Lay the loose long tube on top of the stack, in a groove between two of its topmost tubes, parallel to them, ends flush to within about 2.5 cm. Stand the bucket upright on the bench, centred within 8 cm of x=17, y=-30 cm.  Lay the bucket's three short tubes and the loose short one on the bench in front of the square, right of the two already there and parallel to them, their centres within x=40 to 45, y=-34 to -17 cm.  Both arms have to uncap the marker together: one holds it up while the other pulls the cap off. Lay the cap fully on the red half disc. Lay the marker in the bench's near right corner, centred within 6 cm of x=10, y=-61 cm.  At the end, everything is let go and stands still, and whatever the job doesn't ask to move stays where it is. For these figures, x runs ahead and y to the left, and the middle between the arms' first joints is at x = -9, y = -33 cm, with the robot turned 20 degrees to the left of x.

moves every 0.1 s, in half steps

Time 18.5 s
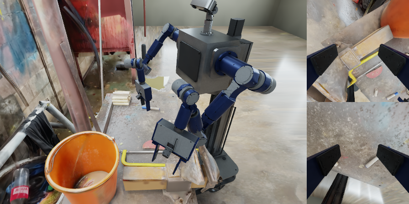C535 R488680497510599498449507586075e482637561 L511653364475596489415484550086e548642396

R608528429497462503500e513488442
R603528442499464504500e511486446
R595528456500468506500e513484448
R585528466500470508500e513486453
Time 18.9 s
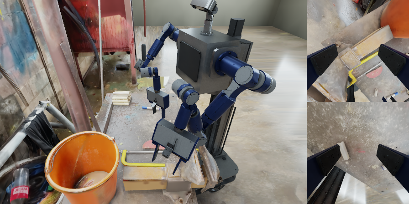C535 R510687486507600499428505570075e484635549 L511653364475596489415484550086e548642396

R571526475500472508500e511486458
R561522482499476507500e510486465
R545518489499482507500e507488473
R530514493500486506500e506490480
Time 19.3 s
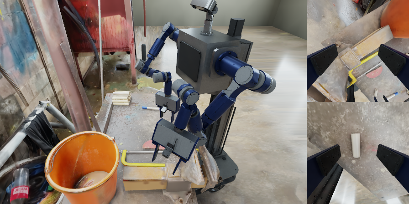C535 R521691482501600500418501557075e486632543 L511653364475596489415484550086e548642396

R516508496500492503500e503494489
R504502499e501498496
hold
hold
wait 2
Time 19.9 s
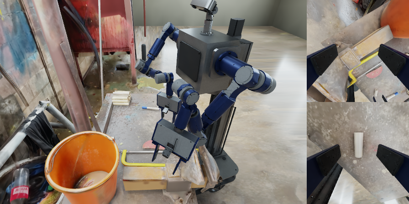C535 R522692482500600500417501555075e487632541 L511653364475596489415484550086e548642396

R500510500500500500483
R500522500500500500483
R501526501500500500480
R501526501500500500484
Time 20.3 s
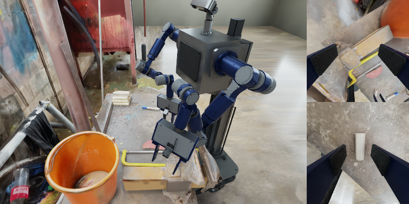C535 R523696481500600499417501555048e487632542 L511653364475596489415484550086e548642396

R500524500500500500494
R500524500
R500522500
R500518500
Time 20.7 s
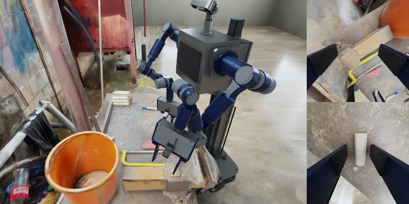C535 R523700481500600499417501555045e488634543 L511653364475596489415484550086e548642396

R500510500500500500460
R500502500500500500460
R500500500500500500479
R500500500500500500479
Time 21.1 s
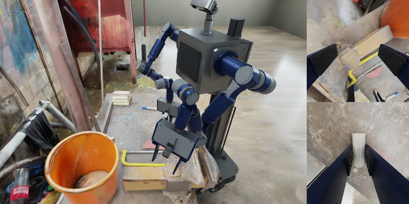C535 R523701481500600499417501555022e488633543 L511653364475596489415484550086e548642396

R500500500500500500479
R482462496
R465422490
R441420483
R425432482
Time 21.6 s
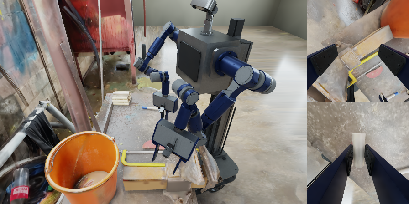C535 R514688479501600499416501555011e483628541 L511653364475596489415484550086e548642396

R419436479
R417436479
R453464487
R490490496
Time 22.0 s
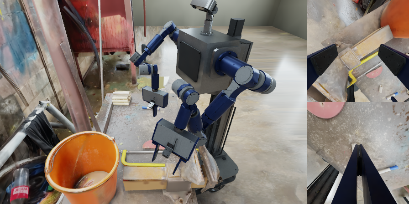C535 R501678475500600499417501555000e477620540 L511653364475596489415484550086e548642396

R500500500
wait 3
R507508504500500500540
R514518508500498500540
R514522508500498500520
